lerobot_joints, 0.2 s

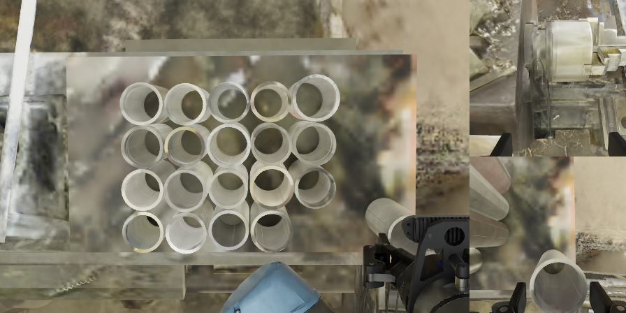R joints -136 -147 -33 -83 98 -46, 537 -984 169, 21 0 -98, 0 -100 0, 62. L joints -45 -54 -109 -86 72 41, 375 343 441, 48 -1 -88, -1 -100 0, 88. Camera 699 -793 1008, -7 2 -100, -1 -100 -2
{"right_j1.pos": -136.3, "right_j2.pos": -146.9, "right_j3.pos": -33.2, "right_j4.pos": -83.2, "right_j5.pos": 98.2, "right_j6.pos": -46.1, "right_grip.pos": 71, "left_j1.pos": -45.3, "left_j2.pos": -54.3, "left_j3.pos": -109.5, "left_j4.pos": -85.7, "left_j5.pos": 71.7, "left_j6.pos": 41.3, "left_grip.pos": 100}

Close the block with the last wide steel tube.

{"right_j1.pos": -136.3, "right_j2.pos": -146.9, "right_j3.pos": -35.8, "right_j4.pos": -80.6, "right_j5.pos": 98.2, "right_j6.pos": -46.1, "right_grip.pos": 71, "left_j1.pos": -45.3, "left_j2.pos": -54.3, "left_j3.pos": -109.5, "left_j4.pos": -85.7, "left_j5.pos": 71.7, "left_j6.pos": 41.3, "left_grip.pos": 100}
